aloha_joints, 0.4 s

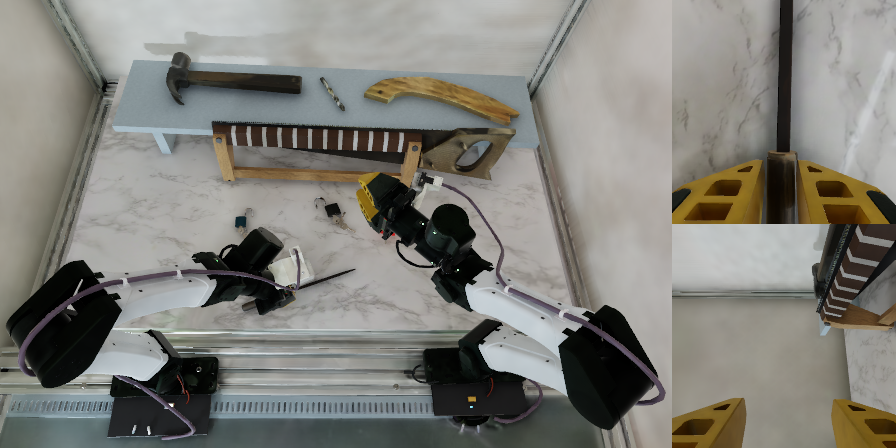R joints 35 59 21 39 -10 90, 279 -81 238, 72 69 1, 1 0 -100, 41. L joints -47 78 29 -13 10 19, 164 67 19, 17 -48 -86, -94 -34 1, 13. Camera -178 8 958, 47 -5 -88, -4 -100 3
[-0.824, 1.355, 0.511, -0.222, 0.179, 0.326, 0.14, 0.612, 1.035, 0.361, 0.689, -0.182, 1.565, 0.44]

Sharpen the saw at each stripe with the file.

[-0.762, 1.155, 0.556, -0.289, 0.285, 0.304, 0.00, 0.612, 1.035, 0.361, 0.689, -0.182, 1.565, 0.43]
